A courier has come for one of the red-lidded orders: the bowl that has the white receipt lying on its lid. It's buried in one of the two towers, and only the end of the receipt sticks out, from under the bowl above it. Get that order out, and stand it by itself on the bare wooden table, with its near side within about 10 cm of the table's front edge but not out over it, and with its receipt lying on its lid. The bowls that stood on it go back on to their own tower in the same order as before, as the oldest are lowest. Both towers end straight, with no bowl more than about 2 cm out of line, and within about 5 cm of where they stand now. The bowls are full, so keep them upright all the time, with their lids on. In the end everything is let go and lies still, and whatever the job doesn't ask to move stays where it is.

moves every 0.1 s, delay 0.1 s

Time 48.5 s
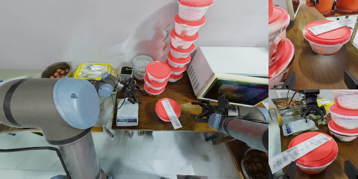C553 R583656330416541535538500592088 L514671359584550478475500403088

R500483501 L495486512
R500483502 L495486513500499499500
R500484502500500499500 L494486512
R501484502 L495486512
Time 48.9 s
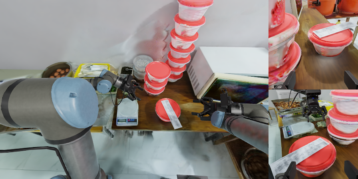C553 R583651331416542535538500592088 L512667363585549479476499403088

R500485501 L496487511
R501484503500499499500 L496487511501499499500
R501484504 L496488511
R501483504 L497486512500499498500
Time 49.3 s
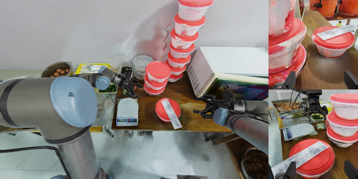C553 R583645332416543534538500593088 L511663367585548480477499403088

R501484503499500499500 L498486513
R501484504 L498486512
R501484505 L497488512500499499500
R501484504 L497488512
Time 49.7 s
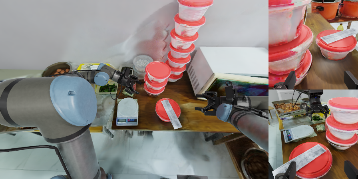C553 R584640333417544534538501593088 L510658371586547480478500402088

R501485504 L497489512
R502485505500500499500 L498488511500499499500
R502485506 L498488511
R502484507 L499487512500499498500
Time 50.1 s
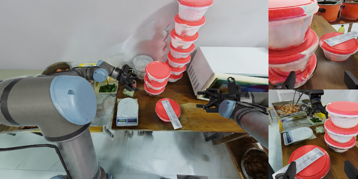C553 R584635334417544534538501593088 L509655374587546481479500402088

R502485507500499499500 L499487513
R502485507 L499487512500499498500
R502485507 L499487512
R502485506 L499487512
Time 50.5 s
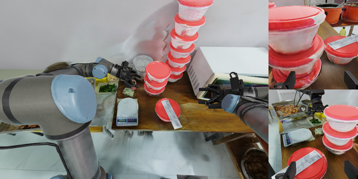C553 R585630337417545533537500593088 L508650379588544482480500402088

R502486506500500499500 L499488511499499499500
R502487507 L500489511
R502487509 L500488511
R503487510500500499500 L500487512500499499500
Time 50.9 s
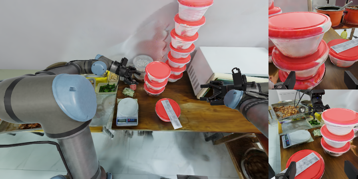C553 R586625339417546533537500593088 L508645383589543483481500402088

R503488510 L500487511
R503488510499499499500 L501488512500499498500
R503488510 L500488512
R503488510 L500487512
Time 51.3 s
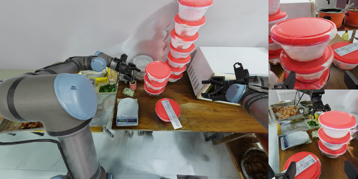C553 R587621343418547533537500593088 L508642387589542484482500402088

R503489509500500499500 L500488511500499499500
R503490510 L501488511
R503491512 L501488511499499498500
R504491513499499499500 L501487512
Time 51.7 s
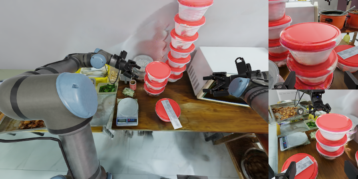C553 R588616347418548532536500593088 L508637391590540485483500401088

R504490513 L502488511499499498500
R504490512 L502488511
R503491512 L502487511
R504491512500500499500 L501487512500499499500
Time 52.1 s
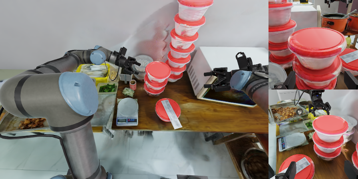C553 R590613351418548531536500593088 L509633395591538485484500401088

R504492512 L502488511
R504493512 L502488511
R503494513499500499500 L503488511500499499500
R504493514 L504488511
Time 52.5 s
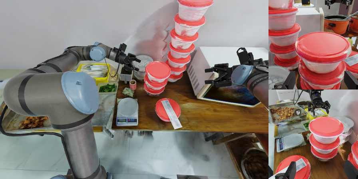C553 R591610355419549531536500593088 L509629399592537486485500401088

R504493514 L504488511499499498500
R505494514500499499500 L504487511
R504494514 L504487511500499498500
R504494514 L504487511
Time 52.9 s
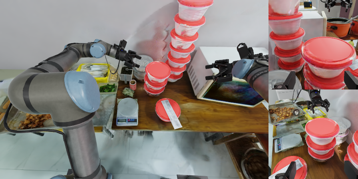C553 R593608360419550530535500594088 L510624403593535487486500401088

R504494513 L503489510
R504495513 L504489510499500499500
R504496514499500499500 L505489510
R504496515 L507487511499499498500
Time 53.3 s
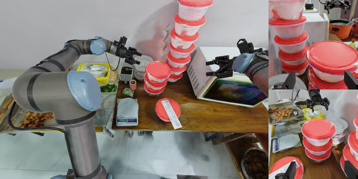C553 R594606365419551530535500594088 L511620407593534488487500401088

R505496515 L507488510
R505496515500499499500 L507488510
R505496515 L506488510500499499500
R505496515 L506488510
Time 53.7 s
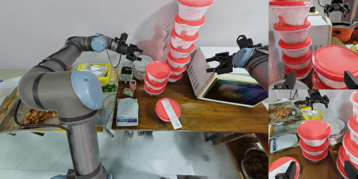C553 R596604370420552530535500594088 L513616410594533488488500401088

R504497513 L505489510
R504497514 L507489510500500499500
R504497514499500499500 L508489509
R504497515 L510489509500499498500
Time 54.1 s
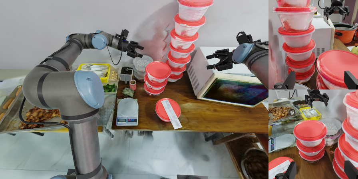C553 R598603376420552529534500594088 L515612414594532489489500401088

R504497515 L510489509
R504497515500499499500 L510489509
R504497515 L510488510500499499500
R504497515 L509489510
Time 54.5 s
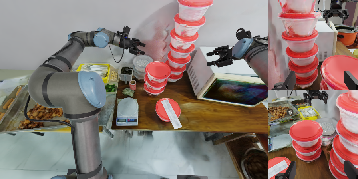C553 R599602380420553529534500594088 L518608417595530490490500401088

R504498514 L509490509
R504497514 L510491507500500499500
R504498514499500499500 L512491506
R504497516 L513491507499499499500
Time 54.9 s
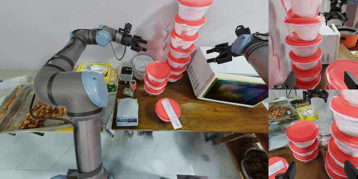C553 R601601385420553528534500594088 L521605421595529491491500400088

R504498516 L513491508
R504497516 L513491507500499499500
R504497515 L514491507
R503497515500499499500 L514491507500500498500
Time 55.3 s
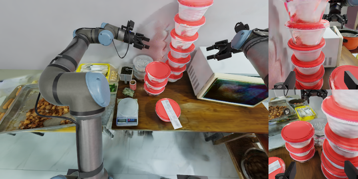C553 R602600392421554528534500594088 L526601424596528492492500400088

R503498514 L513492507
R503498514 L513493505
R503498514 L514494504500499499500
R503497515 L516494504
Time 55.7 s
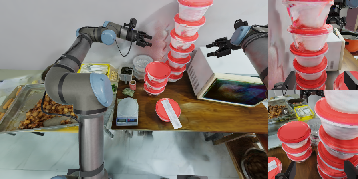C553 R604599397421555528533500594088 L530598426596526492492500400088

R503497516499500499500 L516495504
R503497516 L517495503
R503498516 L516495503500499499500
R502498515 L516494503
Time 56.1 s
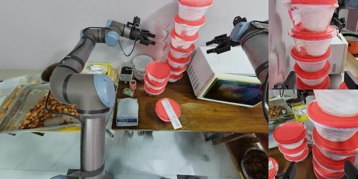C553 R605597403422556527533500594088 L536597427596526493493500400088

R502498514 L515495503
R501497514500499499500 L516496503
R501498514 L516497502499500499500
R501497515 L516498501
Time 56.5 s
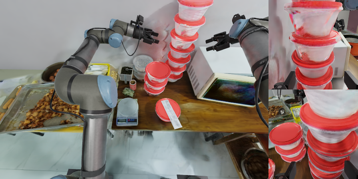C553 R606596408422556527533500595088 L541595429597525494494500400088

R501498513 L515498500
R500498512 L514498500
R500499511 L512498501
R500499510 L511499501500499500500
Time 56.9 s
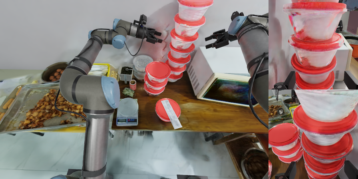C553 R606595412422556527532500595088 L546594429597524494494500400088

R500499509499499499500 L510499501
R500499508 L509499500
R500499508 L508499500
R500500505 L506499500
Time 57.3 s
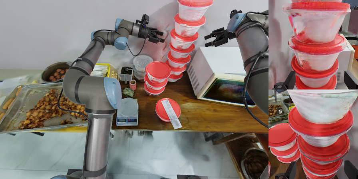C553 R606595415422557526532500595088 L549594429597524495494500400088

R498500504 L505500500
R498500503 L505500500500500499500
R497500504 L506500499
R498500504500499500500 L506499499
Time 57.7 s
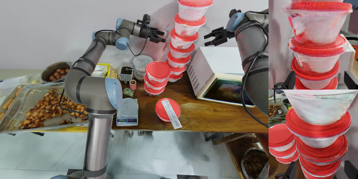C553 R606595417422557526532500595088 L551594429597523495495500400088

R497500504 L506500499
R498500504 L505500500
R497500503 L505500500
R498499503 L504500500
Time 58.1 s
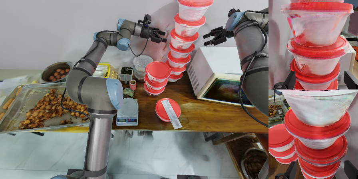C553 R606595418422557525531500595088 L553594429597523495495500400088

R498499502500499500500 L504500499
R498500502 L503500499
R498500502 L503500499
R498500503 L504500500
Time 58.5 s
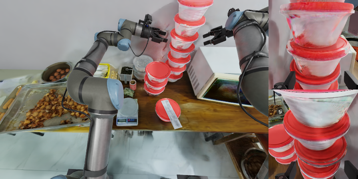C553 R605594419422557525530500595088 L554593429597523495495500400088

R498500503 L504500500
R498500503 L504500500
R498500502500499500500 L503500499
R498500503 L504500500
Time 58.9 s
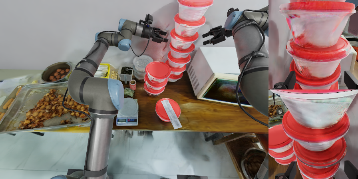C553 R605594420422557524530500595088 L555594429597523495495500400088

R498500502 L504500500
R498500502 L503500500
hold
hold
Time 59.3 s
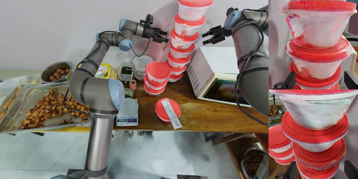C553 R604594420422557524529500596088 L556594429597523495494500400088

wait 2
R495504502500498500500 L503503499
R492507503500497500500 L506506498
R488509505500496500500 L508509497500500501500
R487508505500496500500 L509511498500501502500
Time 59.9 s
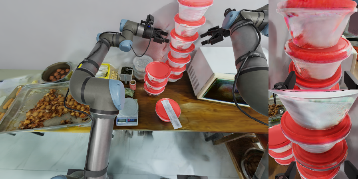C553 R602596421421557522527500596088 L557595429597523495494500400088

R486508505500496500500 L509510498
R489507503500497500500 L507507499
R488505503500498500500 L508505499500500501500
R487504504500498500500 L509506499
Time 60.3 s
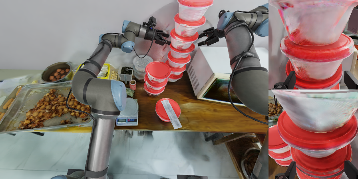C553 R598598423420557519523500597088 L560597428597525494494500400088

R485505504 L511505498
R491504503500498500500 L506503499
R492502502 L506503500
R492500502 L506502500
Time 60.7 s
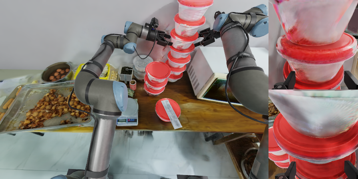C553 R594600424420557517521500598088 L563599428597525494494500400088

R492502501 L507502500
R494499500 L505500499
R496497500 L504500500
R496497500 L504500500
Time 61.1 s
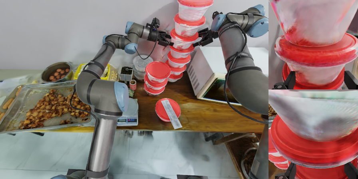C553 R591600424420557517520500598088 L565599428597525494494500400088

R497497500 L503499500
R498496500 L502498499
R498495500 L502496499
R499493500 L502495499
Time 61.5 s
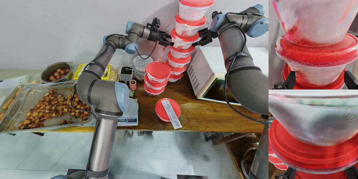C553 R591600425420557517520500598088 L565599428597525494494500400088

R499493500 L502494499
R499492500 L502494498
R498491500 L502491498
R498490500 L502490498
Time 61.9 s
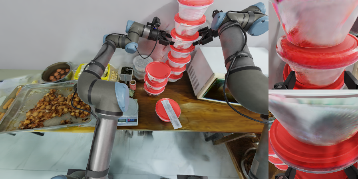C553 R591598425420558517520500598088 L565598428596526494494499400088

R498489500 L502488498
R498488500 L502487498
R498486501 L502485498
R498485501 L502484498
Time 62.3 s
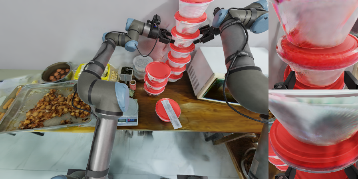C553 R591595424420558517521500598088 L565594428596526494494499400088

R498489501 L502489498
R498494500 L502493498
R498498500 L502497498
R498498500 L502497498
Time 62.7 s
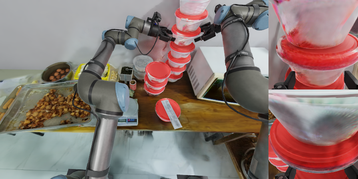C553 R591592425420558517521500598088 L565592428596526494494499400088

R498498500 L502497498
R498498500 L502497498
R498498500 L502497498
R498497500 L502497497
R498497500 L502497497
R498497500 L502497497
R498497500 L502494497
R498497500 L502494497
